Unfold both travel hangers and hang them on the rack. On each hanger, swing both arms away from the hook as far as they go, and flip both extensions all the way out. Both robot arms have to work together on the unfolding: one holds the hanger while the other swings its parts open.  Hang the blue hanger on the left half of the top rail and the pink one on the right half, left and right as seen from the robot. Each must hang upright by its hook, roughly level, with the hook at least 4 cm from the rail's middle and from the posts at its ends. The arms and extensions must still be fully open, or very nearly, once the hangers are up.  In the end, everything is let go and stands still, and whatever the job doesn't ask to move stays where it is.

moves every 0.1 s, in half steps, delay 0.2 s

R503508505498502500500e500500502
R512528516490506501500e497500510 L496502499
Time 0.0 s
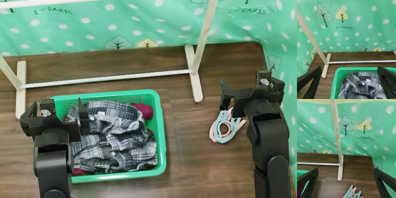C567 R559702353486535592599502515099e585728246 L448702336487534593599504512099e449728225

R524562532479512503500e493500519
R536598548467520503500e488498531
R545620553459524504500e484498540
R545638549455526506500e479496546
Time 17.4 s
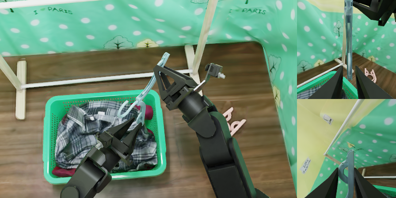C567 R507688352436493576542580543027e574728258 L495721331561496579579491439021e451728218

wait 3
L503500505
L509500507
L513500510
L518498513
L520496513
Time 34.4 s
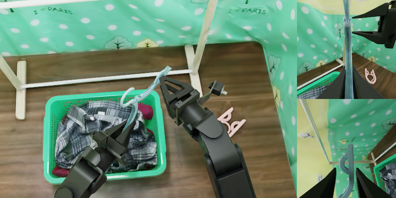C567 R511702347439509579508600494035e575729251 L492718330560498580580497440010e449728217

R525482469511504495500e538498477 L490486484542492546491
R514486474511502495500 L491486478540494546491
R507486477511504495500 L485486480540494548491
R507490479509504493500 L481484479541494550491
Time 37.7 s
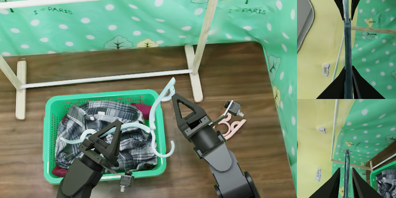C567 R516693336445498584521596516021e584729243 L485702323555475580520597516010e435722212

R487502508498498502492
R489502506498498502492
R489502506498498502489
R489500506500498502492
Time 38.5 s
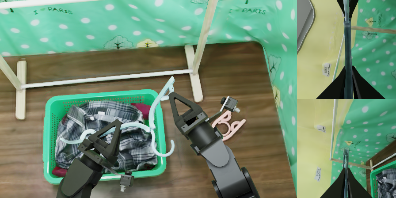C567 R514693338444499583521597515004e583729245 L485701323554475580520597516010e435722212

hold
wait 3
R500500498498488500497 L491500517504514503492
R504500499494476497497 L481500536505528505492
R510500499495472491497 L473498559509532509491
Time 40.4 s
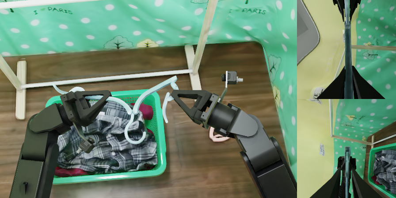C567 R515693337414509550519597515019e600722259 L479700341589475539520597516009e420712245

R499508465504522503500 L495498505
R490516430507540505500 L490498503
R463516381506536513508 L484496500
R459504381508536513508 L478494501
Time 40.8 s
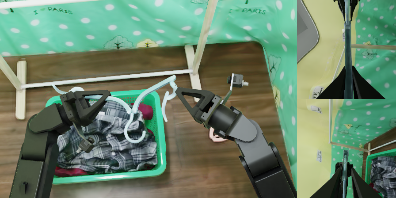C567 R518696334426508566523596514019e596724250 L478701341588475540520597515010e420712245

R472496427503518510505 L482496501
R481494465497498506500e477502464 L486498502
R498484502 L488496502
R505486505 L490496503
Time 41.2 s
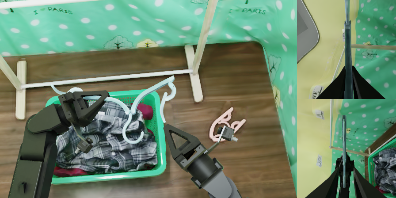C567 R511698318436503576520597513026e587728229 L477701341588475540521597515010e419712245

R502488502 L488496502
R502488502 L490496503
R502490502 L490496503
R502494502 L494494501
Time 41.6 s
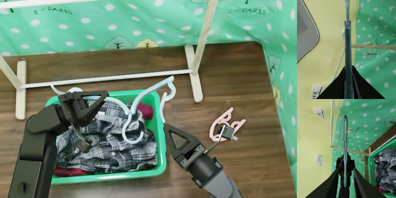C567 R512697319436503577520597514026e587728229 L477701341588475540520597515010e419712245

L496494501
L498496502
L500496500
L500496502
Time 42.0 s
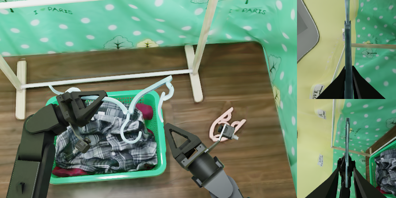C567 R512697319436502577520597514026e587728230 L476701341588476540520597515010e419712245

L500496500
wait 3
R490500511500498500500
R481502521500494500500
R473500531500494500500
R471512532496494497500
R479512517496494499495
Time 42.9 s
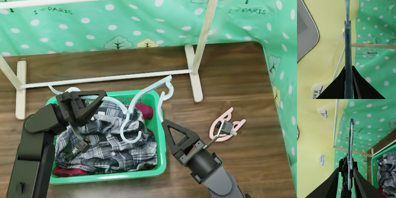C567 R510694322435500576520596517026e585729233 L476701341588475540520597515010e419712245

R489510505496496499495
R494512497496498499492
R494508497498498500492
R494510497498498500492
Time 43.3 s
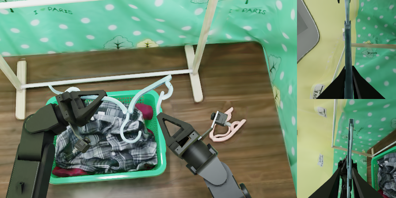C567 R508695325433501575520597516020e584729237 L476701341588475540520597515010e419712245

R496508497498498500494
R496504497498498500495
R498502498500500500495
R498500498500500500495
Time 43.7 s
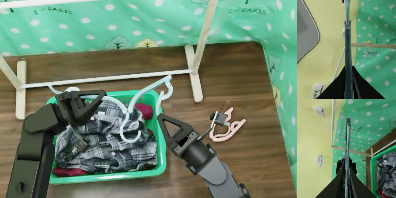C567 R508696325433503575521597515008e584729237 L476700341588475540520597515009e419712245

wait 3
R498500498500498500506
R533494499
R567486498
R595476516
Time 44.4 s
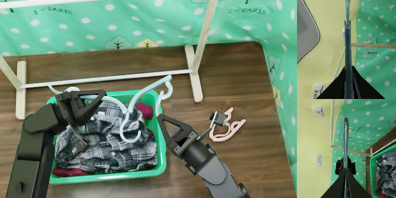C567 R507697324432503573519597514003e586729237 L476700341588475540520597515009e419711245

R604470535504506499500
R593470554504506499500e531492521
R585468569505508497500e521494539
R567470582504508499500
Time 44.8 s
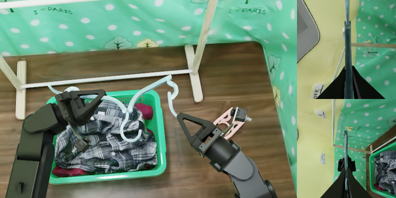C567 R522693327429504570519597514003e594727239 L476700341588475541520597515010e418711245

R556470591506508499500
R534476598502506498500
R518484600 L504504499
R496488596 L507502497
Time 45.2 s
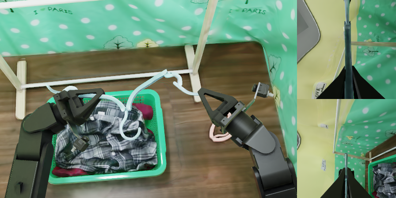C567 R532688342432503573520597515003e596725250 L474700342587475542520597516009e418711245

R479496590e461492577 L509502495
R452502580e445494571 L509502495
R433506571 L508502497
R446510539 L510502497
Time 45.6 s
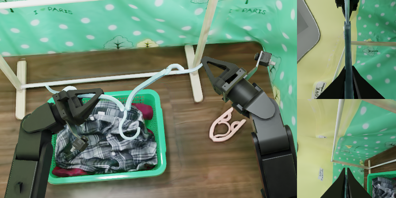C567 R531685360434502575521596516003e593723264 L474700342587475542520597516009e418711245

R464510509498494502500 L510502499
R479510495498496502525 L512502498
R479508491498496502525 L512502498
R487506494498498502517 L510500499
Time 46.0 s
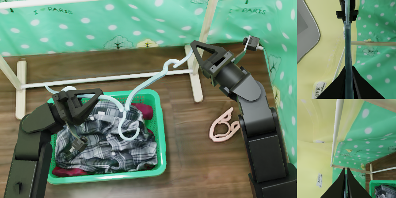C567 R526685366433502574521596516011e588722271 L474700341588475541520597516009e418711245

R502506500 L504496501
R504504501 L504496501
R502504500 L504496501
L504498501
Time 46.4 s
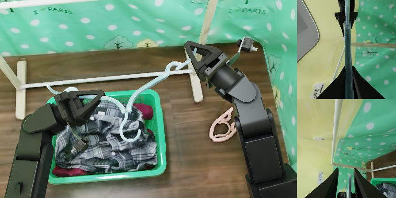C567 R524686365432502573520597516027e587723271 L475701341588475541520597515009e418711245

R516500484498496500505
R531500468498492498505
R548496458500492498507
R555488457503494496505
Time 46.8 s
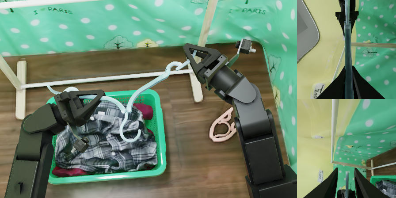C567 R524688362429504570519597514031e589723269 L475701341588475541520597515009e418711245

R536486475
R516486490
R504488499
R504490499
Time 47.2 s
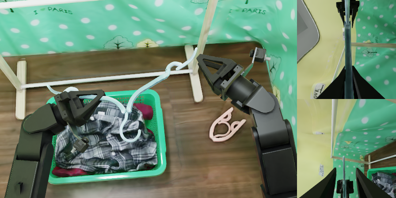C567 R531688357427505568520597514035e594723264 L475701341588475541520597515009e418711245

R504492499
R504494501
R502496500
hold
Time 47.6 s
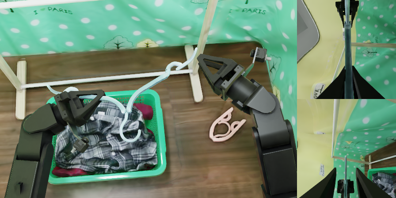C567 R531687357427505568520597515035e595723264 L475701341588475541520597515009e418711244

hold
L478510499484492484492
L456522498466486467492
L445538490459484462492
L445542488459484464492
L445532492461482464492
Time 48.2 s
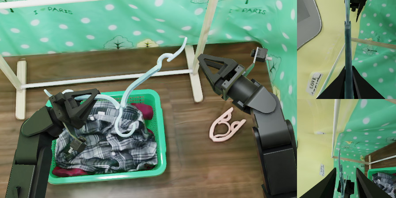C567 R531687357427505568520597515035e595723264 L469703341579468551538592499009e419713240

L442524496461482462492
L441518500461484464492
L441512506461484464492
L438500511463482464492
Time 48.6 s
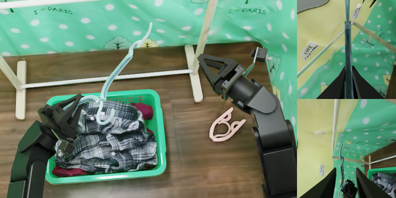C567 R531687357427505568520597515035e595723264 L459708342563466570564574479009e420715232

L433494517462482466492
L434484523463484464492
L433478529463484464492
L434468535464482467492
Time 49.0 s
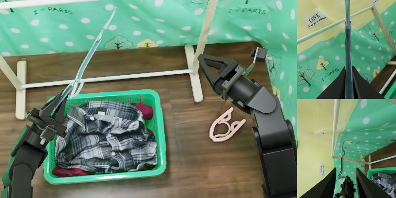C567 R531687357427505568520597515035e595723264 L447708347545476586584544468009e420715229

L435456543466482467492
L435446545469482465492
L441450546469482463492
L469468530485490476492
